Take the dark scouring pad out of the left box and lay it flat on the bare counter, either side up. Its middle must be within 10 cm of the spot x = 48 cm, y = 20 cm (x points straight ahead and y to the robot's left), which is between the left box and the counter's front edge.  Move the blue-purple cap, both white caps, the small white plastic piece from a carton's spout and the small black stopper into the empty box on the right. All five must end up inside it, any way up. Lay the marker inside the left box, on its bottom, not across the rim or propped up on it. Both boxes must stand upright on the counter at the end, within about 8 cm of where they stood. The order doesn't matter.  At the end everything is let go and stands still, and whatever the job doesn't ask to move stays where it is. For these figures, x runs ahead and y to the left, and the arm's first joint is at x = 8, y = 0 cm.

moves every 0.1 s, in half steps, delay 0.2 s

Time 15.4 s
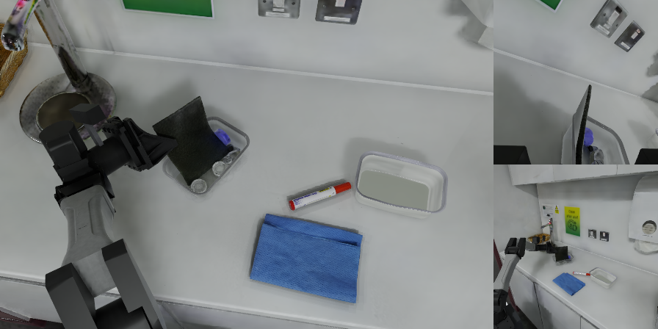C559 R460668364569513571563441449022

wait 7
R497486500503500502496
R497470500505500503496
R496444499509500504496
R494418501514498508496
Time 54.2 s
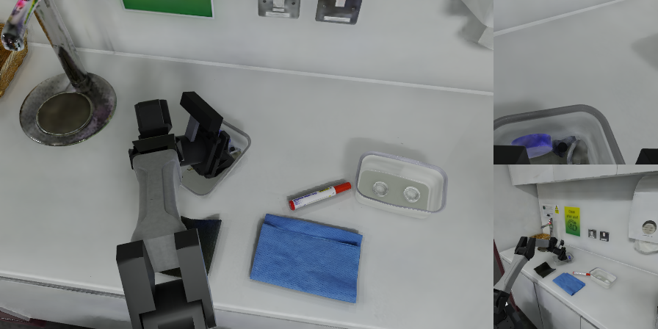C559 R488683363572549549562486423031

hold
R499498502502500501470
R499498502500500500470
R500498500500500500483
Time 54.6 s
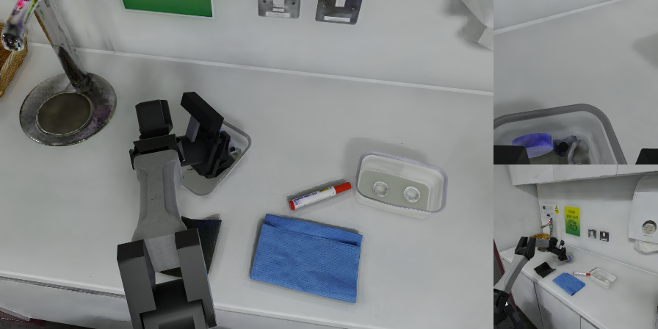C559 R488683364572549549562486423024

R498498499500500500483
R498498499500500500483
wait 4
R499484504504500501490
R497468508508500503490
R495432514517500504490
R495396521525500506490
R501362526531500508490
R509332526536500511490
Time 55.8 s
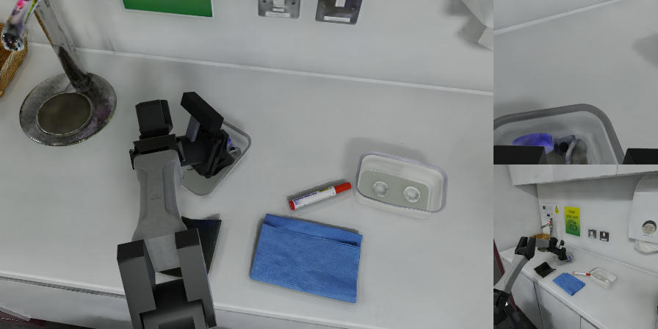C559 R488683364572549549562487423018

R544346521527498510490
R579376517517498510490
R621424502501496508490
R642460493491494506490
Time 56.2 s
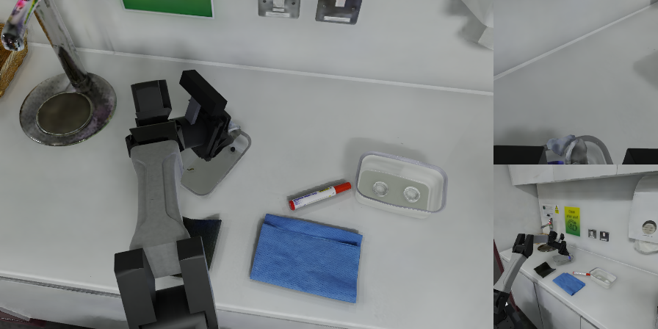C559 R490667368569546556563499422018

R645476483487488505490
R638472478487484505490
R629460474489480505490
R625448473492478504490
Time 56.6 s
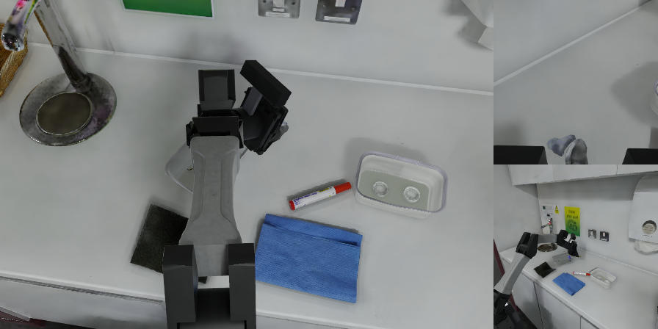C559 R515666367568552552562497421018

R625442466495478504490
R624442460496476502490
R621446454497476500490
R619448450498476499490
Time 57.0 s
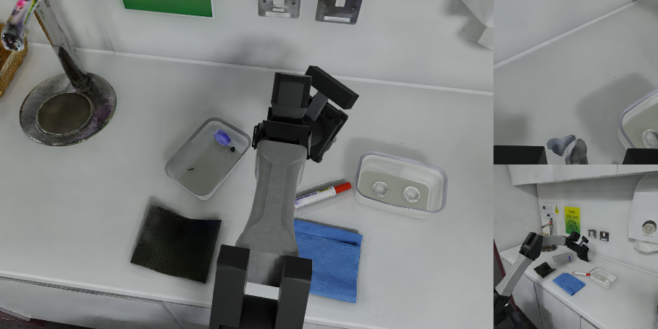C559 R539666361563558551566493425018

R606452448500476497490
R596456448501476496490
R569482461498478496490
R547506475496480499490
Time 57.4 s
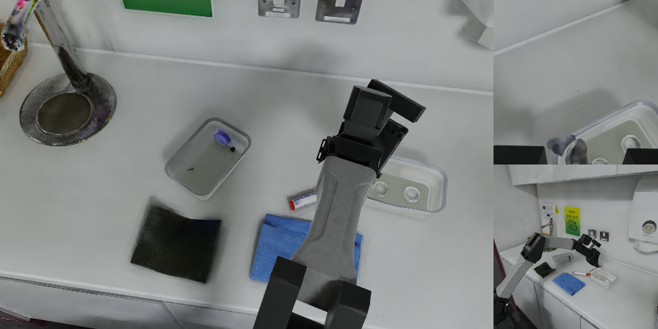C559 R562665352559562552571492430018

R519536491493484503490
R502564501490488503490
R493578503489492505490
R492582497488496506490
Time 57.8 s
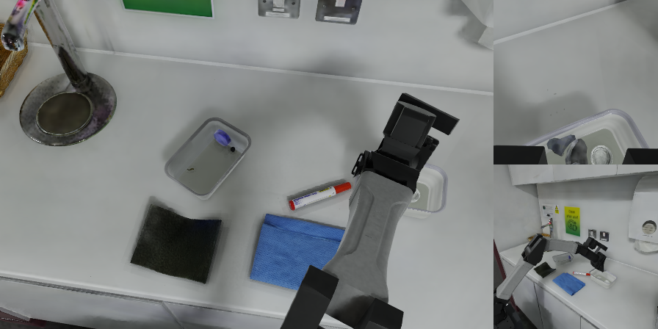C559 R571667347555563555575491435018

R494554498492496504490
R496530499
R497514500
R497512498
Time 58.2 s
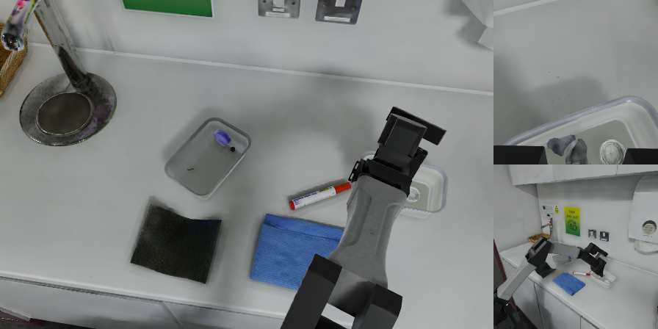C559 R571678347552567553577489437018

R496512495497500500514
R496512495497500500513
R498510496497500500512
R497510498
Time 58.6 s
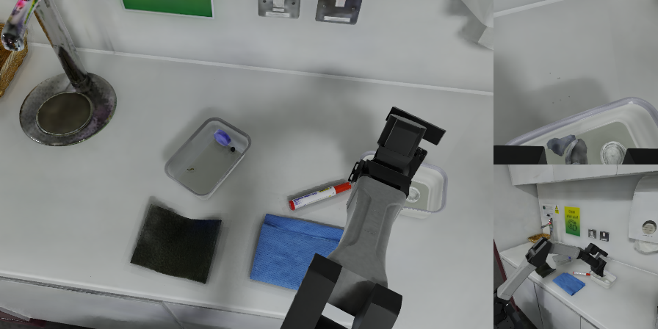C559 R571678348552567553577490437025

R497510498
R497510498
R497510498
R497506498
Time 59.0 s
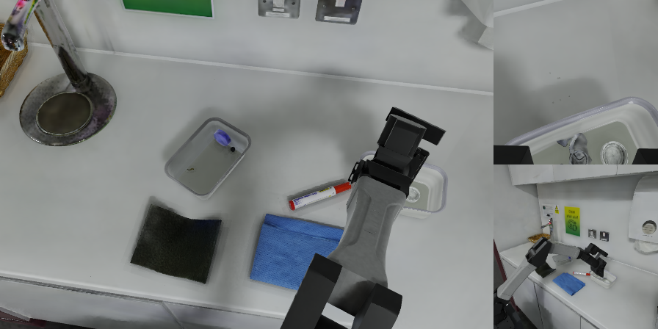C559 R571678347552567553577490437028

hold
hold
hold
hold
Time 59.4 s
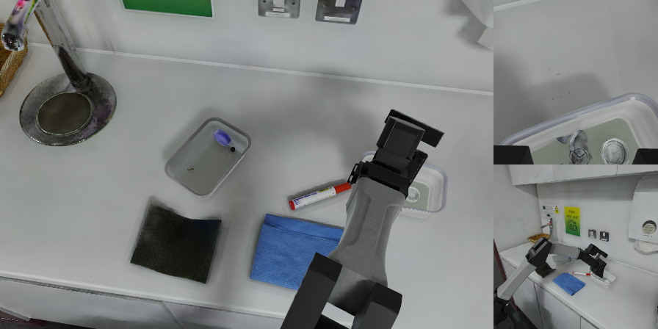C559 R570679347552567552577489437028

R502482501503500500500
R502464501504500498500
R499424502509500494500
R498384503516500492500
R478360514520500492500
R458342524526500491500
R415364547527500497522
R373400564525502506522
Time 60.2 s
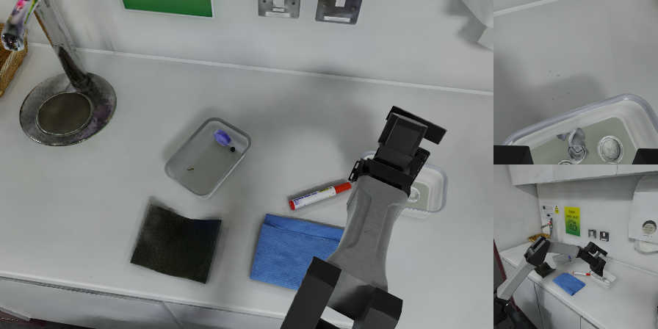C559 R569674346552567553577489438028

R344436568521502512509
R335446569522506513500
R340440563525510513500
R345438556527512514500
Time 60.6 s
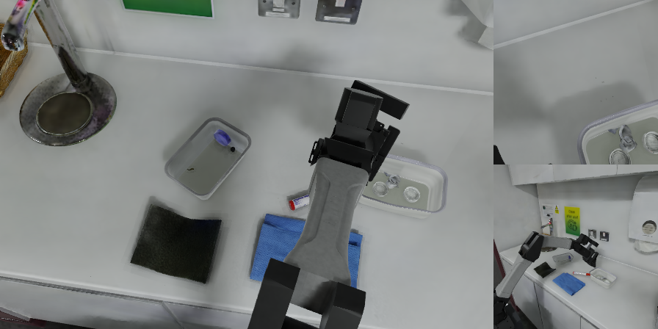C559 R548667355547565559580495441050

R346436548526514516500
R344434544526514516500
R341442537526512516500
R339454530524510515500
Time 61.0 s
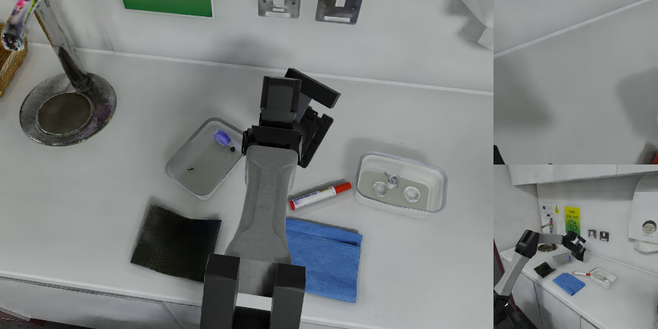C559 R519667362542566562581504441050

R358476520515504510500
R379490515510500507500
R419496514507500505500
R446500511505500503500
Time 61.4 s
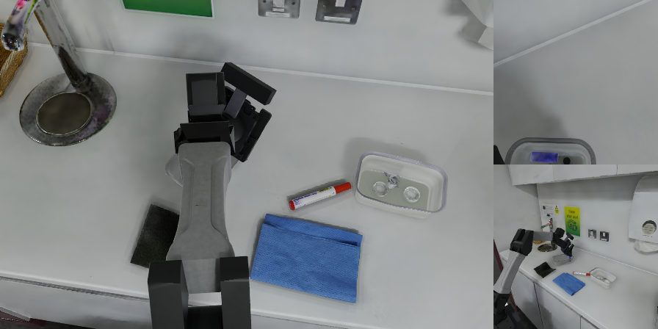C559 R491666365536565566582511444050

R470490511506502502500
R485480511507504500500
R489476512507504500500
R491474513509504501500
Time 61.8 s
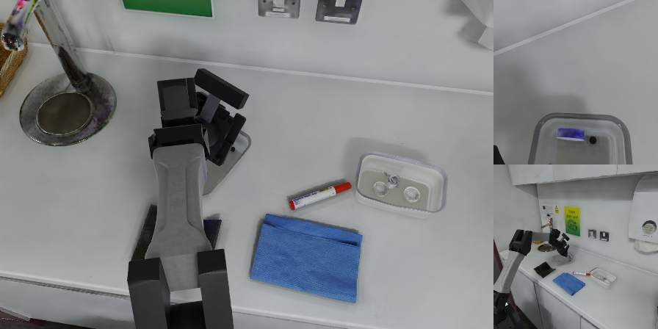C559 R482669365534567566584511446050

R491474513509504501500
R494474513509504501500
R494474513509504501500
R494474513509504501500
R494474513508504503500
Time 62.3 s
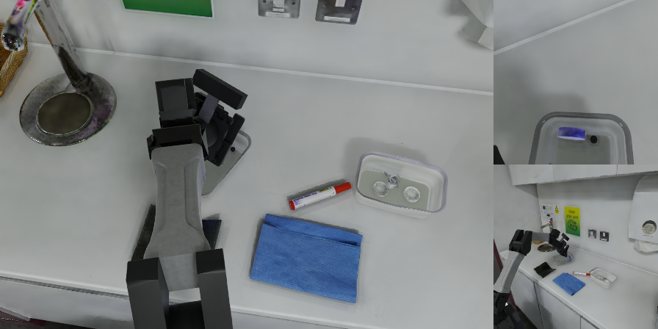C559 R482670365534567566584511446050

R496480509506502502500
R499490504
hold
hold
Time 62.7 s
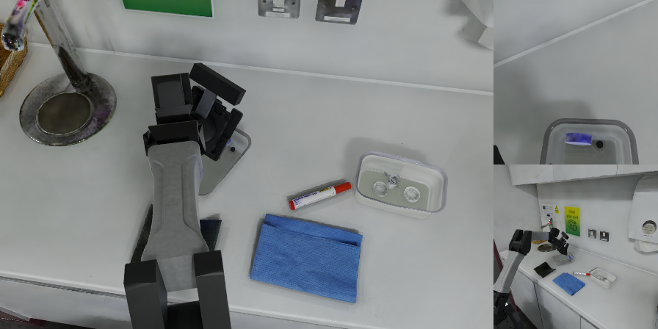C559 R481666367534564568583514446050

R523502506499504502500
R544506511498510503500
R538514522497510508500
R534526529497510510500
R524536529497506510500
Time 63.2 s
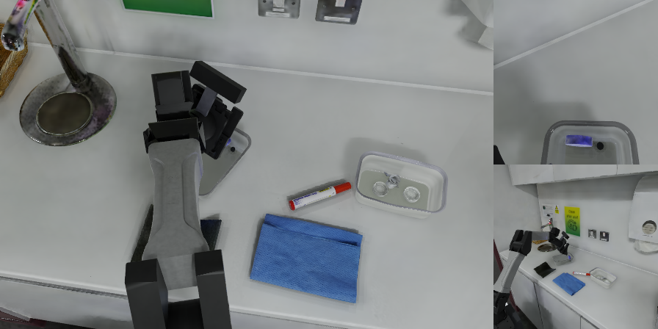C559 R482666368535565567582514444050

R510542524497502510500
R503544520497498508500
R506544516498498506500
R508544513
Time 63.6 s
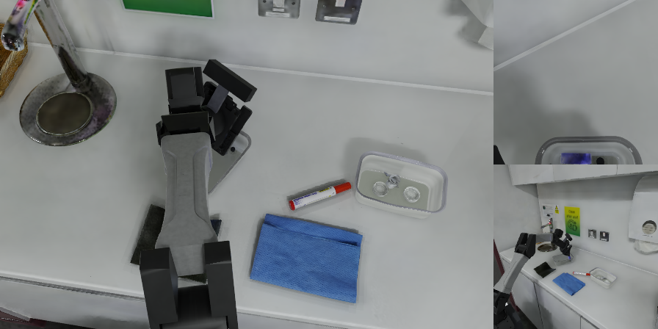C559 R485671372536567566579516441050

R510540514
R509532511
R510526507
R511516505
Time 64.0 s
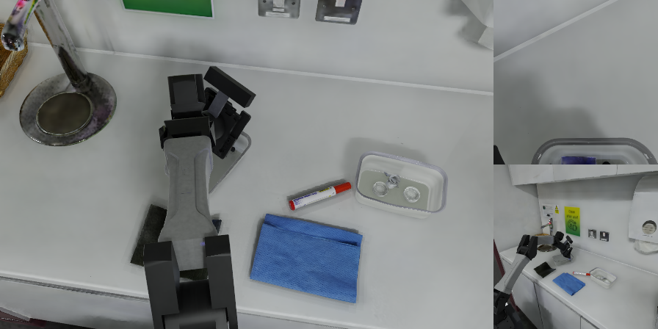C559 R484677374535567565579516441050

R511510505
R511508505
R511508505
R511508505
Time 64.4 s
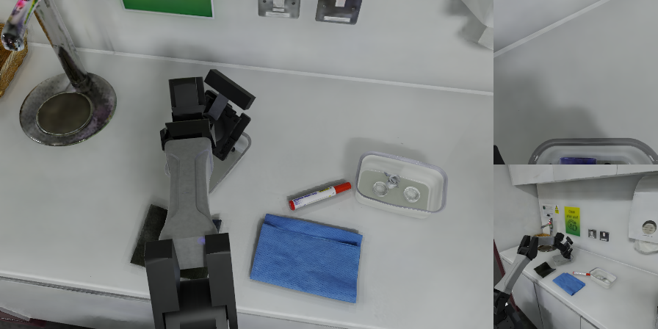C559 R484679374535567565579516441050

R509508504
R510504503
R506502502
hold
hold
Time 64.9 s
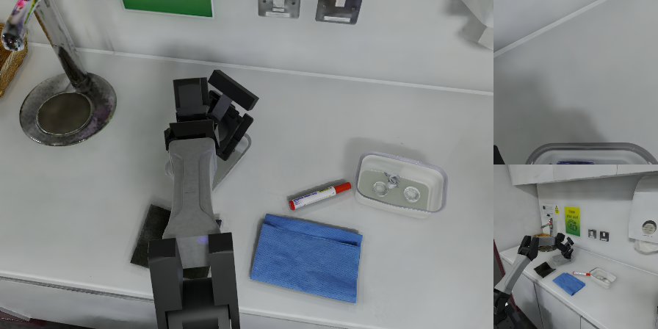C559 R485680375534568565579517441050

R497500500500498500460
R498502499500498500460
R498502499500498500464
R501504496498500499465
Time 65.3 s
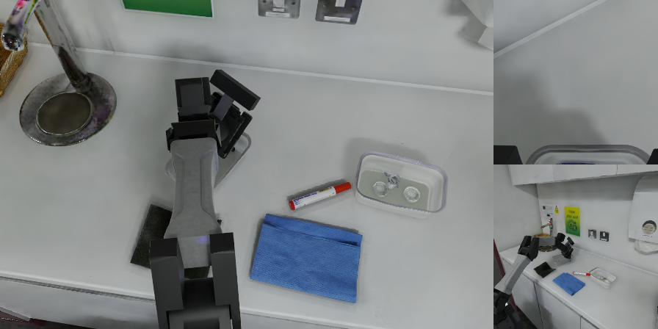C559 R485680375533568566579518441036

R502504494497500498465
R501504496
R501504496
R501504496
R501504496
R502502497
hold
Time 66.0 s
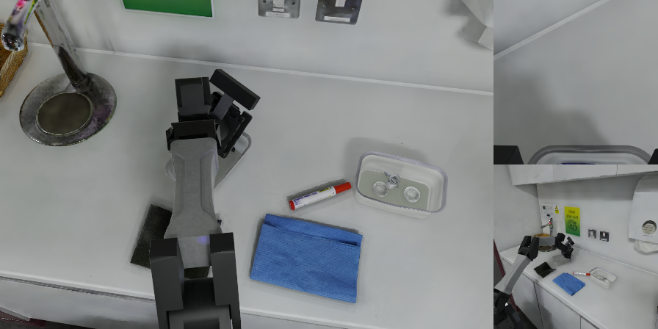C559 R485680375533568566579518442036

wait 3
R501484496
R500470493
R502430484502500501490
R500392476
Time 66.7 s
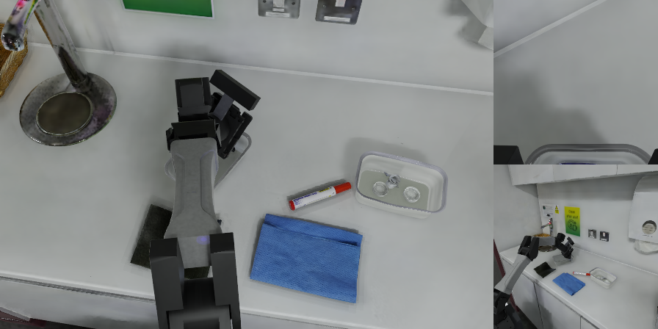C559 R485680375534568565579517441036

R509360474509498501490
R517330483519498504490
R547336492521496505490
R578368494517496504490
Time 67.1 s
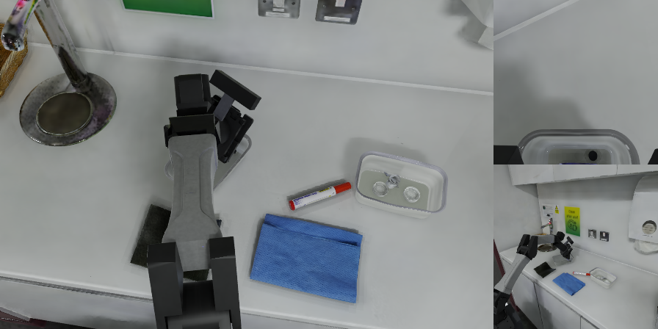C559 R486675369534572560579512440036

R618424496509494504490
R637460497504490505490
R644468494505486503490
R642466493508482503490
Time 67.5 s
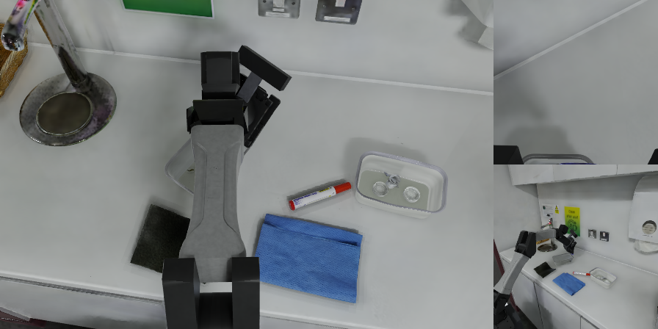C559 R501661368534569563579516440036

R634466487509478501490
R630470482509476501490
R629470477510476500490
R631470471511476498490
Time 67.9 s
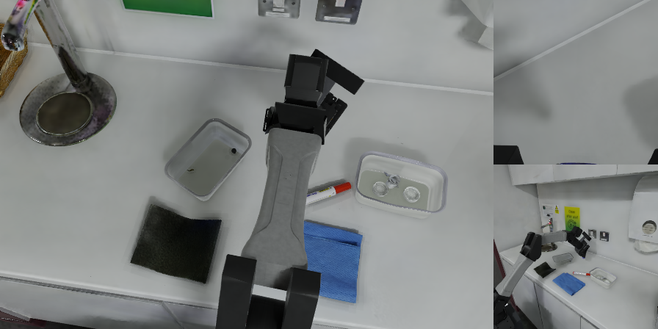C559 R529660366533570564580516442036

R632470466515476496490
R631470461516476494490
R621480454513476492490
R610492448510478493490
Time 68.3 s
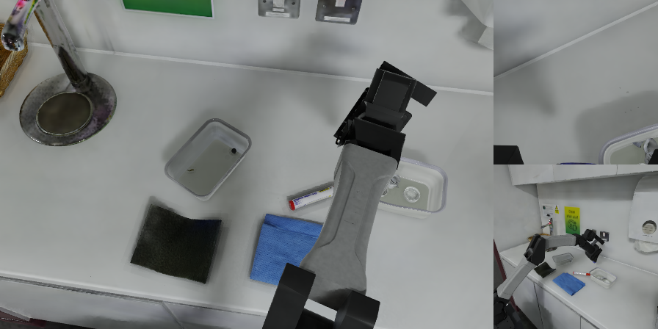C559 R554658359530567568583518447036

R580524464505480496490
R552558475500482503490
R519594494494484508490
R499616504490486510490
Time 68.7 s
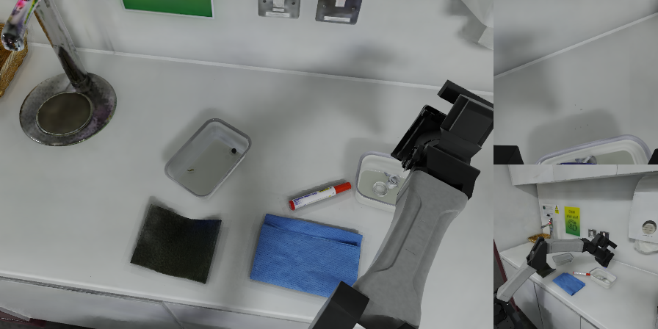C559 R575658350529562573586516452036

R489598509493488510490
R490566507497492508490
R491530509501494506490
R493512510503496502490
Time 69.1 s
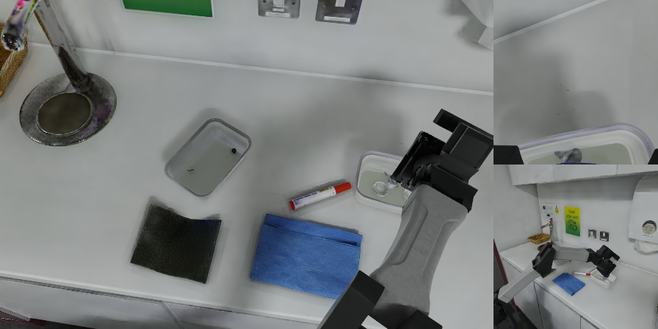C559 R578676349523568569587517454036

R493506510503496502490
R494502508
R494500508504496501516
R494498508504496501516
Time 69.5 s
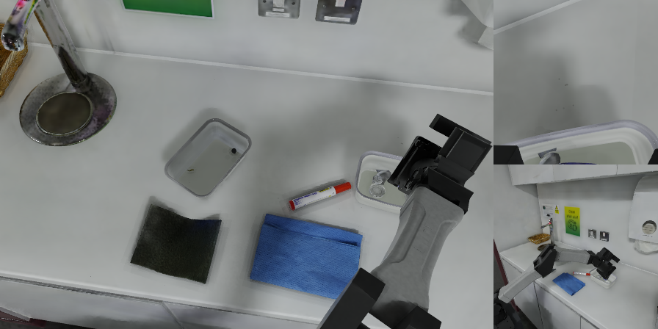C559 R577679349522569569587518454036

R494498508504496501515
R494498505
R494500505
R493502503
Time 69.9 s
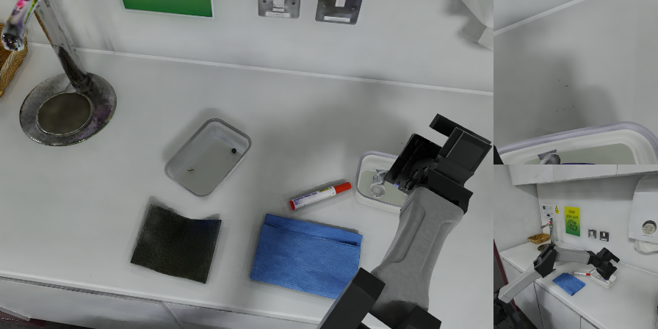C559 R577679349522568569587518455050

R496502499
hold
hold
R500494503
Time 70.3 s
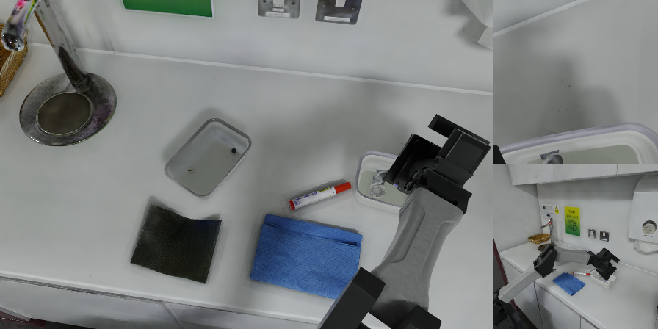C559 R577679350520568570588519456049

R502494501
R502494501
R502494501
R502494501
R502494501
R502494501
R502494501
R502494501
R502494501
R502494501
R502494501
R502494501
R502494501
R502494501
R502494501
R502496501
R502494501
R502494501
R502496501
R502496501
R502496501
R502496501
R502496501
R502480501
R502466501504500498500
R500432503509500494500
R498404499511500491500
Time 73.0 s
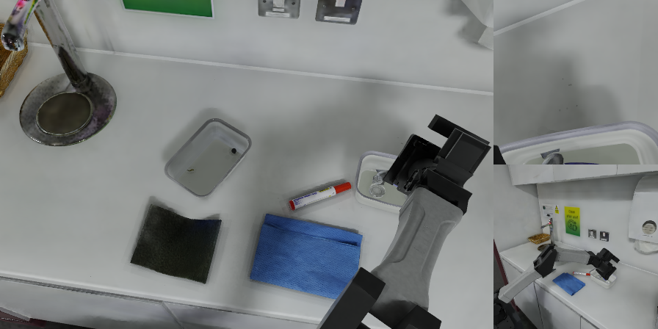C559 R577679350520568570588519456049

R485382504511502491500
R468378507510506493500
R438420522502512497477
R413462536494518501477
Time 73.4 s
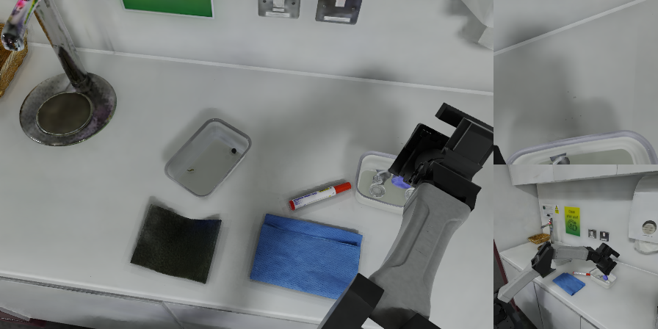C559 R577668350523564573588518457049

R388498541488526506489
R379512542485532507509
R382508534489538502500
R391504528491542499500
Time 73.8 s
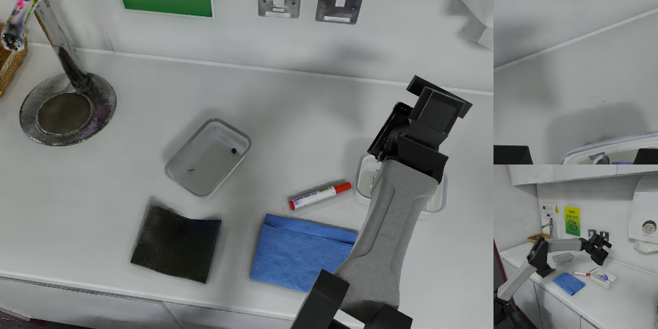C559 R561662356526567570587516453027

R397502520493544495500
R398500513495544494500
R400492513501544488500
R398490509503542485500
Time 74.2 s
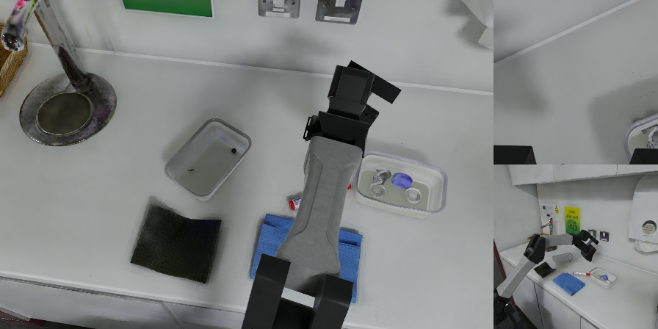C559 R536664362537572559579510439026

R401490501506540485500
R405488499509538484500
R413484495512536484500
R418482491514534483500
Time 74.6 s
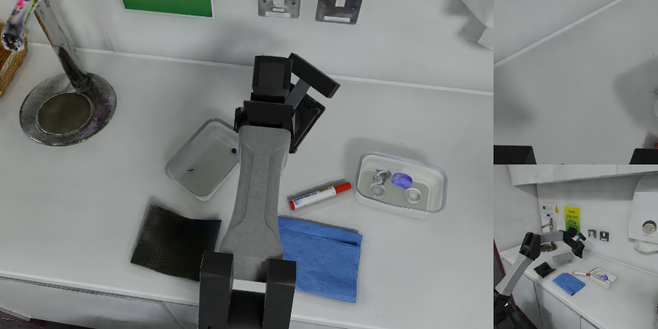C559 R518663364549569554572504430026

R411488491516528482500
R399496490514522480500
R400514488508512486500
R407532493503504490500
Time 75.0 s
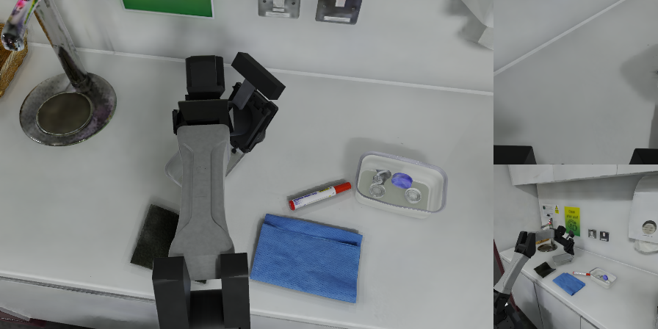C559 R501660364560561552564502423026

R437544495499502494500
R459554495493502495500
R477552494492502497500
R488546496494502498500
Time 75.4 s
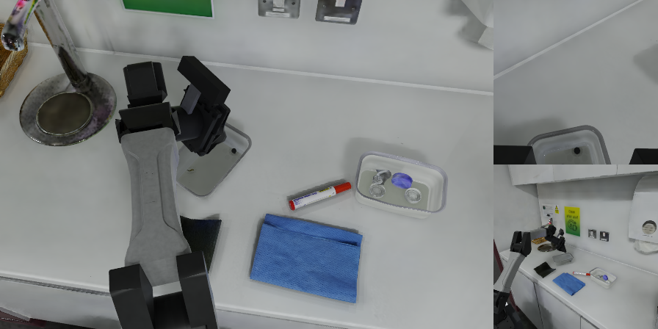C559 R484660363562556555566501425026

R495536497
R495534497
R495534497
R495534497
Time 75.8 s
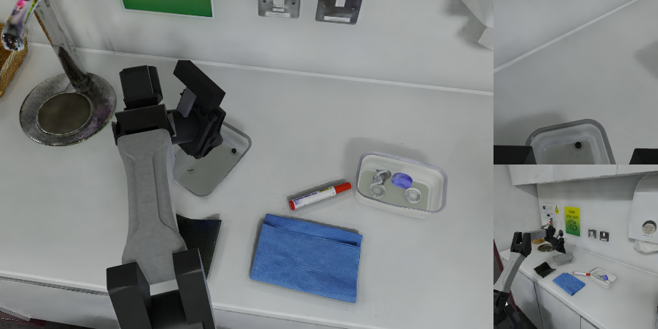C559 R483662363562557554566500425026

R495534497
R495534497
R495532497
R495528497
R498516496
R501508498
R502504497
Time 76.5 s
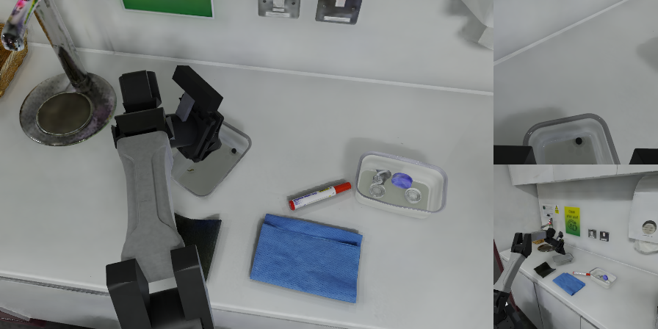C559 R482665362563557553565499424026

R502504497
R502504497
hold
hold
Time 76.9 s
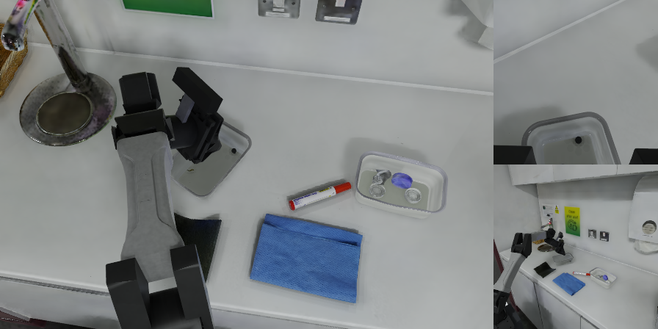C559 R482666362563557552565498424026

hold
R536502508500504500500
R570508518500510500500
R565526526500506500500
R556542535498500499500
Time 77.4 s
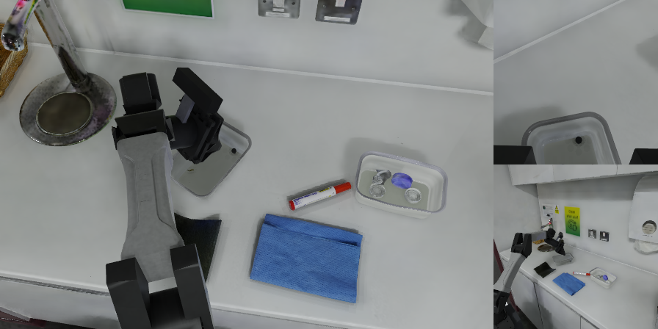C559 R483667363563557552565499424026

R531546532
R511546525497492500500
R504540522499492502500
R501536516499492502500
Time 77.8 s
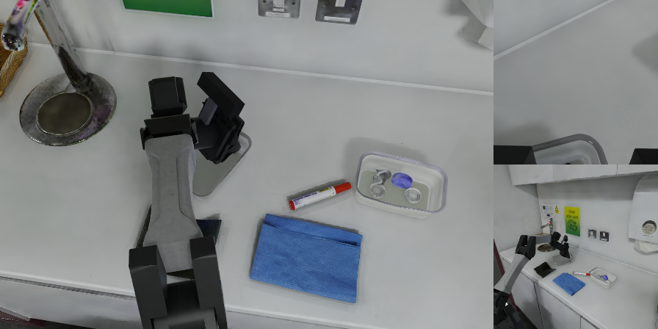C559 R491674367566556550562498421026

R504542508494494501500
R506550502490494500500
R506546499492496501500
R507536500494496501500
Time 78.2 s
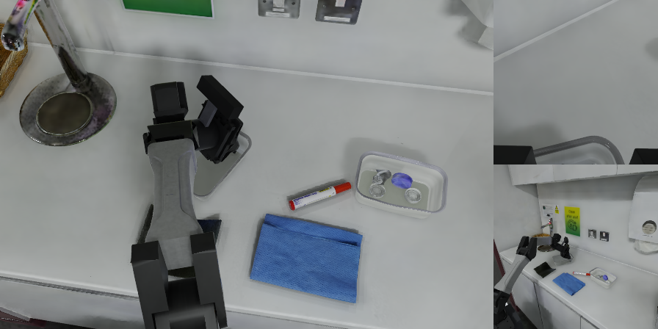C559 R491678370564555553564500423026

R507520500494496501500
R507514500494496501500
R507512500494496501500
R507512500
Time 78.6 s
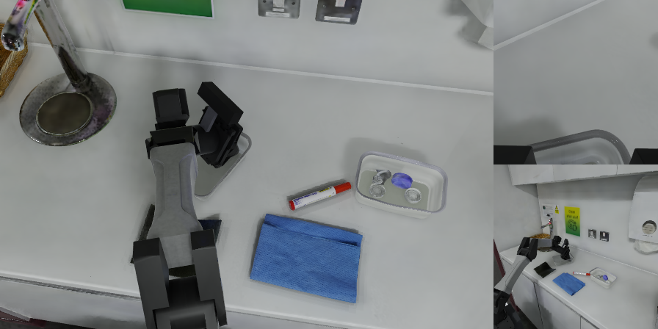C559 R490682370564556553564500423026

R508512499
R508512499
R507510500
R507508500
